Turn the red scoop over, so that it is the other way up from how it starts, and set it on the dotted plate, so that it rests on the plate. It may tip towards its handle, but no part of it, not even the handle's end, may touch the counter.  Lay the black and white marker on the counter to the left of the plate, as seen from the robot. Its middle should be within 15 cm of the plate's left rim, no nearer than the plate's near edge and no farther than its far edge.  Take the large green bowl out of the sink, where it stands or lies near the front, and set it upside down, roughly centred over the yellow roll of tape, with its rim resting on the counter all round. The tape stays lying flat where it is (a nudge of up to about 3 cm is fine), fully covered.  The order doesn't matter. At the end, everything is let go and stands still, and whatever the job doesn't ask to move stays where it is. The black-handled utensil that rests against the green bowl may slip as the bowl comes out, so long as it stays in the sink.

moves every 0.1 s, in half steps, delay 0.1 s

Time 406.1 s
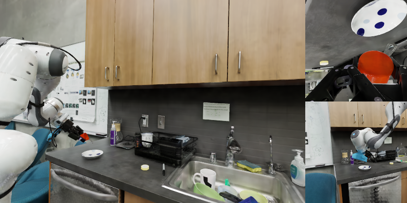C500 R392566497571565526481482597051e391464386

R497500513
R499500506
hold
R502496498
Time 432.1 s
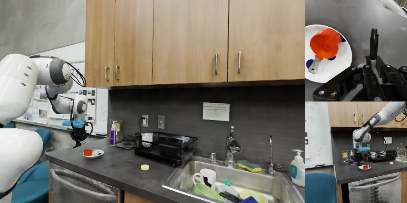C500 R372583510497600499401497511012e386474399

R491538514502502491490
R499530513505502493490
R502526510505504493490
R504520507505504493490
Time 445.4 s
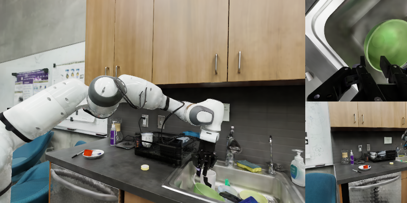C500 R557588424484599503593514534029e455500385

R485574497505498497500
R491560498
R498550500
R502538502
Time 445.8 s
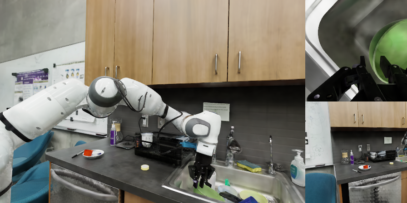C500 R553600423484599504593514534029e454500387

R507532503
R509530502
R511528504
R513528503
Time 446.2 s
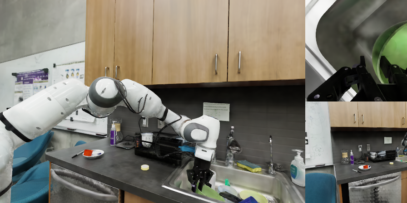C500 R552604423483598505593514534029e454500387

R515528503
R517528503
R517530503
R519526502
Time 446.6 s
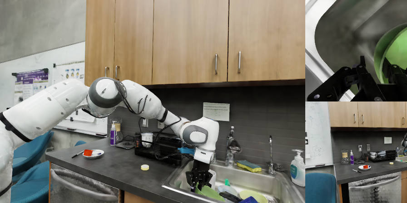C500 R551606423483598505593514534029e453500387

R519522502
R521516502
R521514502
R521512502
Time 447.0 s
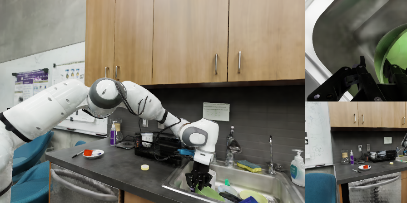C500 R551608423483598505593514534029e454501388

R521512502
R518512500
R516508499
R514504497
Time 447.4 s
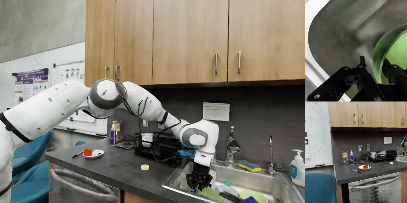C500 R552609424484599506593513534029e454502388

R510498500
R506496501
R502496502
hold
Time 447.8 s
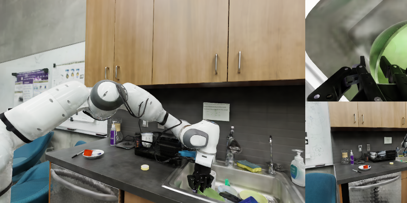C500 R553610424486599506593512535029e454503388

hold
hold
hold
hold
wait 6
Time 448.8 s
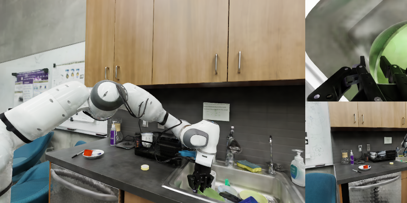C500 R553610424485599505593512535029e454503388

hold
hold
R500498500500500500472
R500498500500500500472
R500498500500500500475
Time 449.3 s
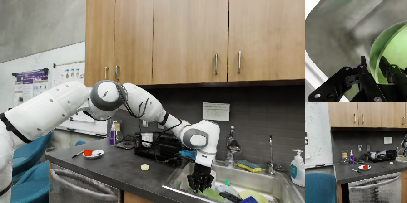C500 R553610423485599505593512535021e454503388

R500498500500500500484
R500500500500500500493
R493508497498500502495
R493508497500500502495
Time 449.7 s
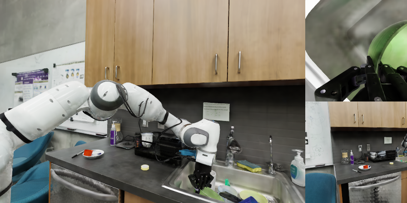C500 R554608424486599505593511535005e454503388

R493508497500500502495
R493508497
R493508497
R493508497
R493508497
R493462497
R493414497
R494368499
R500328500
R504352499
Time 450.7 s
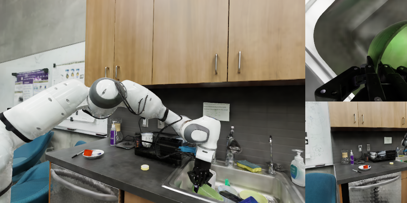C500 R552602424483598506592514536005e454500387

R502362500497514497495
R498378500495526497495
R492388502493540497495
R489388504493548495495
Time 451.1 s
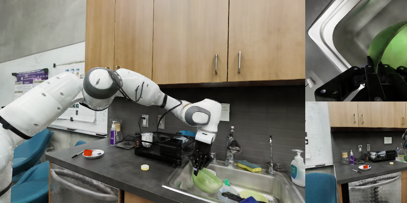C500 R552584424483598509595514529005e451493384

R480388510493552497495
R470388513494554499495
R460392513495554505495
R453396512496554511495
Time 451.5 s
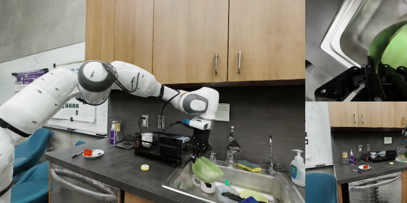C500 R550571427484598511599516505005e447487383

R446402516499552516495
R445404518503550522495
R440410527506546529495
R439412531509542533495
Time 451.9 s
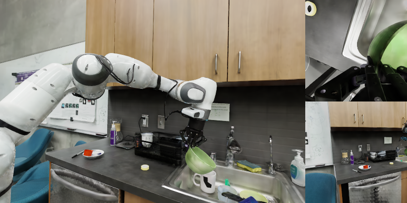C500 R541559429476596514595526481005e444483382

R440420535512538536495
R440426537514534538495
R437436540519530539495
R434442543519528541495
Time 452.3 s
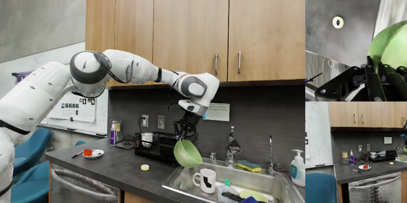C500 R530551434460588524582546467005e444482380

R430452544521524542495
R424458545523524542495
R419466544526522544495
R415472543526522544495
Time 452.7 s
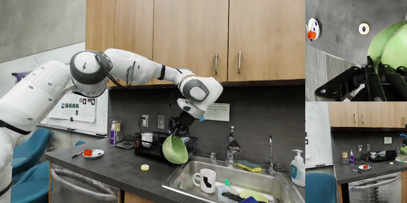C500 R519547441445575537566566465005e446481377

R412474539528520545495
R410474540528520545495
R410476538528520545495
R410480538528518545495
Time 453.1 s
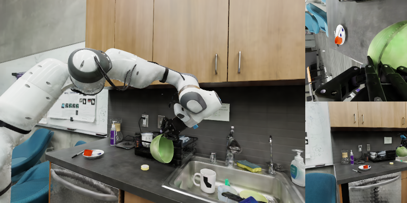C500 R507546447433554551547584472005e445480376

R411484535530518545495
R413488535530518543495
R415494533532516542495
R416498530533514540495
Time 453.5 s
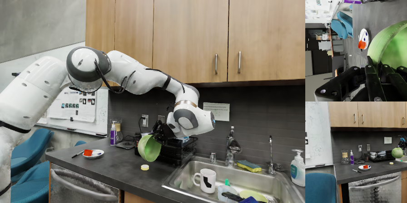C500 R494547454426529561524596482005e444478375

R441494519526512527495
R450498515523512524495
R458496513523510522495
R460498515523510522495
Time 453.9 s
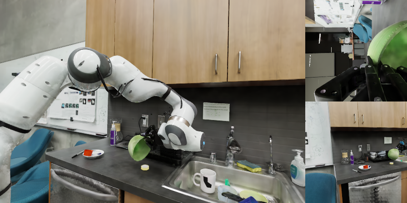C500 R484549458426508567506600494005e444478375

R473498510517508515495
R479502509515506513495
R485502507513506512495
R488502509512506510495
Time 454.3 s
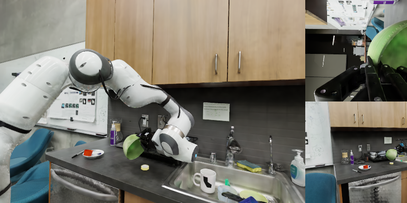C500 R478550460427495568496600503005e444479376

R489504506510506510495
R491504506510506508495
R493504506510504508495
R493504506510504508495
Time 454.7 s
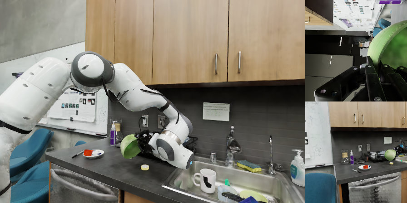C500 R475551462429488569491599508005e445480377

R495504505509504506495
R499502504507504505495
R502500502504504501495
R506496499
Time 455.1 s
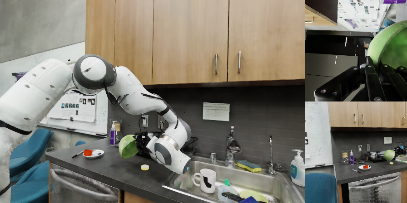C500 R473552463430483569487599511005e446482377

R508494498
R510494498
R508494498
R506494499
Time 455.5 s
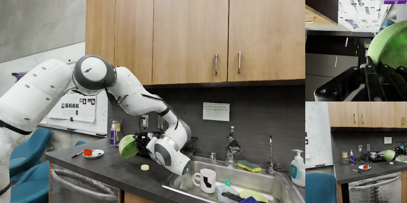C500 R474552462430482569487598512005e446482377

R504494499
R502496502
R500496502
R498496502
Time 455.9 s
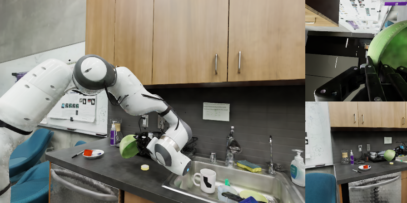C500 R474552462431482570487598513005e447482377

hold
hold
hold
hold
R500504500
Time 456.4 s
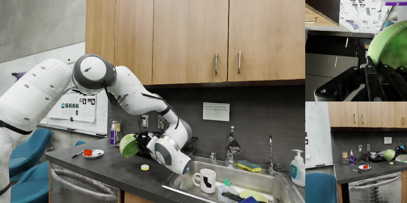C500 R474551462431482570488598513005e446482377

R500504500
R500504500
R500504500
R500504500
R500504500
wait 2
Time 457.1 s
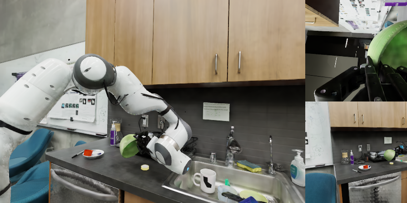C500 R474551462431482570488598513005e446482377

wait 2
R518514519
R537526537
R542530544
R555542558
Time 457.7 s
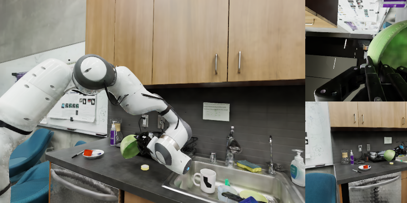C500 R476553464431484571489599512005e447483377

R563554564
R556568553
R545576539503496503495
R532570524503496503495
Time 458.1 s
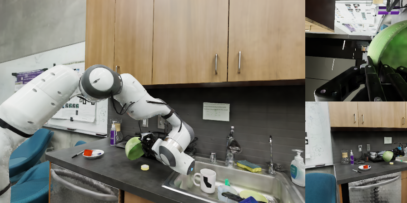C500 R481558471431485571489599511005e451489380

R524556515505498503495
R527542502505498503495
R531532493507498503495
R536530486504498499495
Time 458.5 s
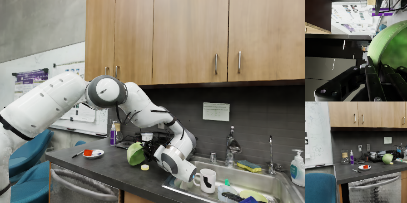C500 R484566472431485571488599510005e454496382

R539536479
R537546474499496496495
R535554472494496493495
R531560473492494491495
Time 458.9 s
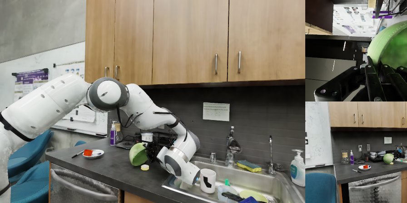C500 R488566470433484572489599512005e456498381

R525564472492492491495
R520566477487492488514
R514566481485492487510
R511566483477494480515
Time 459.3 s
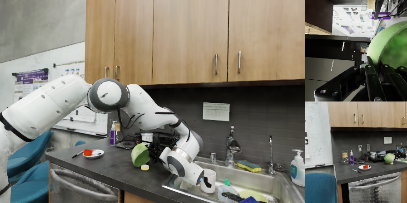C500 R491567467432486572491599510010e457498380

R503552493474494475506
R494542501467492468514
R485524507466492464510
R482516510461492463520
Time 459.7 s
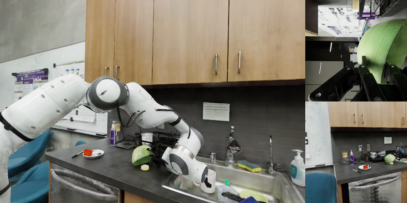C500 R494573466432502573501600499027e456497381

R479510509461494463512
R478518503462496465523
R475518499465498469514
R475520497467498472524
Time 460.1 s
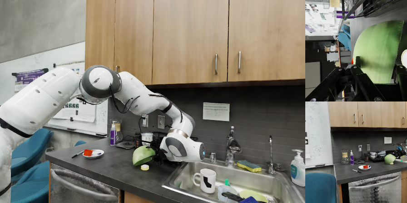C500 R493574468433527569519596482046e448488383

R475522497470498474518
R480522494475498481521
R486520491483498487512
R496522482489498494519
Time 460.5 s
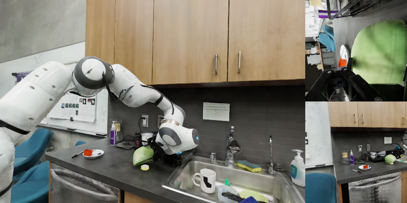C500 R491576469437543565531590470071e442482384

R505528474493498497511
R512534471494498499508
R514538470
R515544474
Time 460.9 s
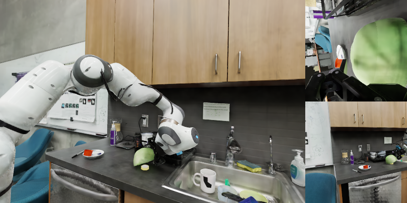C500 R492577467439546565532589467086e441481384

R515550476498494498500
R514552481500492498500
R513552485500492498500
R514544487502492498500
